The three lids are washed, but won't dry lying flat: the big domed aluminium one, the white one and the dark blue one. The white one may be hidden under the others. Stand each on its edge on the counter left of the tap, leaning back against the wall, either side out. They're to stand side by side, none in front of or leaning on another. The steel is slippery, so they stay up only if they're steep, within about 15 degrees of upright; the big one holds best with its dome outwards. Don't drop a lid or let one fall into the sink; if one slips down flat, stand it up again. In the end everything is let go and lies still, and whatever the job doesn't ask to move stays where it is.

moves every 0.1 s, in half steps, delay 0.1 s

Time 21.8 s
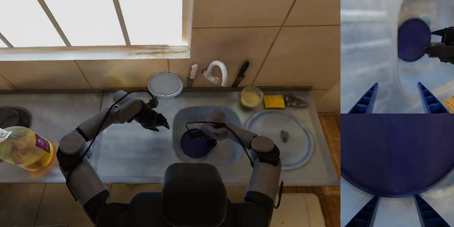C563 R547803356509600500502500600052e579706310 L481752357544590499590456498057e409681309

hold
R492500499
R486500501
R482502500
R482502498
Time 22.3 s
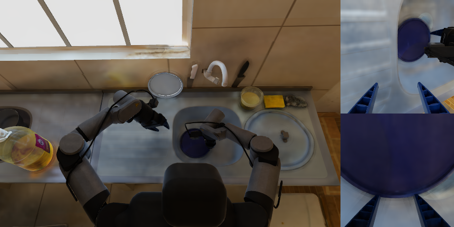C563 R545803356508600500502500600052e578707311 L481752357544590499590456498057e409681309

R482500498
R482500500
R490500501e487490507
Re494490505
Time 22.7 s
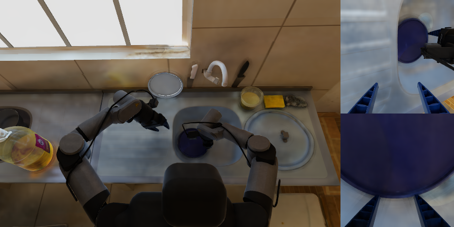C563 R542803355508600500502500600052e576707311 L481752357544590499590456498057e409681309

hold
hold
hold
R496500500
R492500501
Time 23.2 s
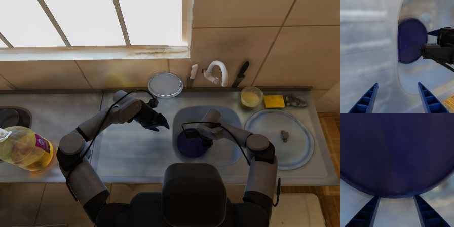C563 R542803356509600500502500600052e575706312 L481752357544590499590456498057e409681309

R486500501500498502500
R486500499
R484500499500500504500
R482500498
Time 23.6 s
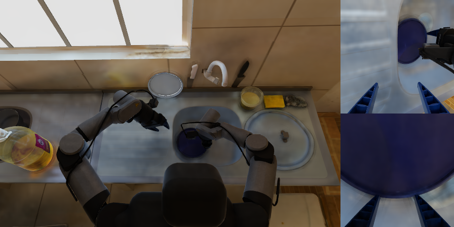C563 R541803356508600500501500600052e574706312 L481752357544590499590456498057e409681309

R482500500500500504500
R482502498
R486500499e496492504
R492500499e498490504
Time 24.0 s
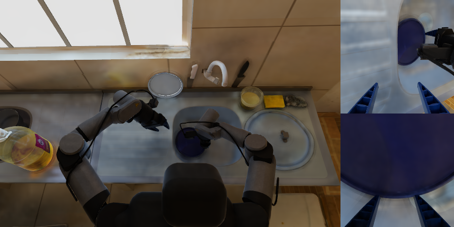C563 R538803356506600500502500600052e573706312 L481752357544590499590456498057e409681309

hold
hold
hold
hold
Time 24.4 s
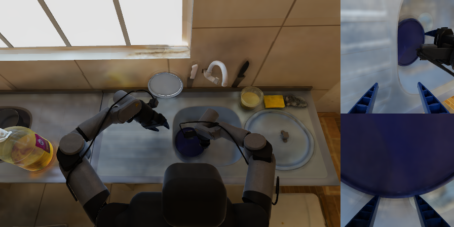C563 R538803356506600500502500600052e573705313 L481752357544590499590456498057e409681309

hold
R492500499500500504500
R488500499
R486500501501500506500
R482500500501500508500
R478500500501500510500
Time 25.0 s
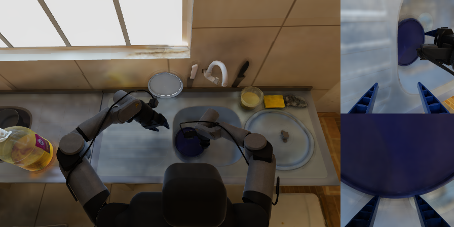C563 R538803356505600500502500600052e573705313 L481752357544590499590456498057e409681309

R474500498499498510500
R484500497
R496502498
hold
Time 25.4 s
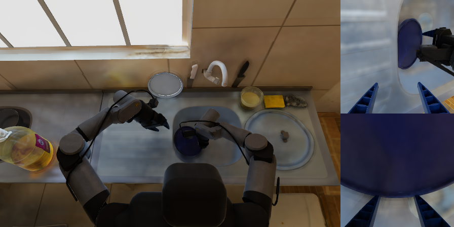C563 R534803356500600500501500600052e574705312 L481752357544590499590456498057e409681309

hold
R492500499501500512500
R486500499500500524500
R488500499499502530500
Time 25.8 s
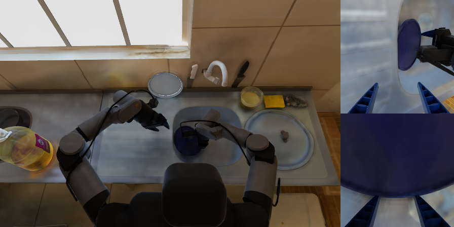C563 R532803356494600500500500600052e576706311 L481752357544590499590456498057e409681309

R484500501501502532500
R482500500501502532500
R480500498499502530500
R474500498499502530500
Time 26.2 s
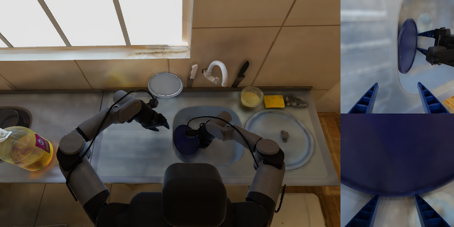C563 R527803356471596501500499600052e583709307 L481752357544590499590456498057e409681309

R468500499499502530500
R466502499500502528500
R464502501500502526500
R464502499498502526500
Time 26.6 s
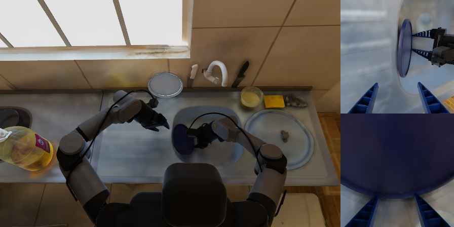C563 R520802356451587501501499600052e586714304 L481752357544590499590456498057e409681309

R466502499498502524500
R472504500500502520500
R474502498500502520500
R488502499499502512500
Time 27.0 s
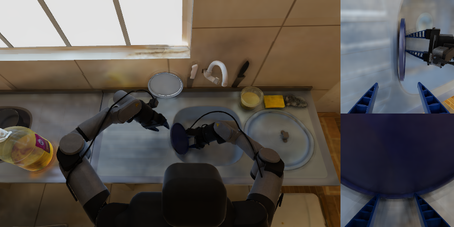C563 R513802356437578502501499600052e584719302 L481752357544590499590456498057e409681309

R498504498
hold
hold
L512516499500498496491
L524532500501496494491
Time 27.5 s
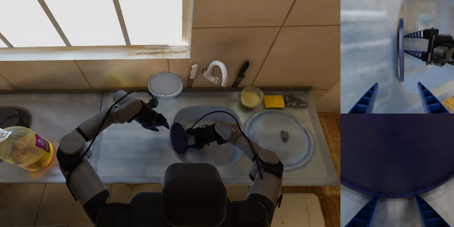C563 R512802356434575502502499600052e584721301 L481752357544590500590456498056e409682309

L529546494499496494483
L529548494499498494487
L522542496498498496488
L518532498500498498493
